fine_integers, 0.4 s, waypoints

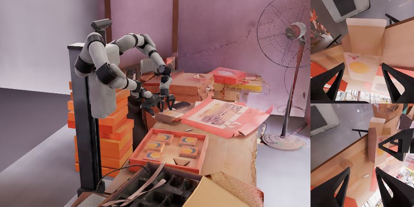R 287 76 106, 21 49 -85, 31 79 53, 59. L 305 219 64, 17 -22 -96, 35 93 -15, 88. Camera 906 -1661 824, -32 88 -34, 94 34 0
28675,7623,10609,5428,28613,8154,5900,30532,21927,6359,4949,28739,-2809,8827

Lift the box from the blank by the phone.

28692,7612,10627,5426,28611,8157,6036,30316,21378,5931,4969,28723,-2784,8970
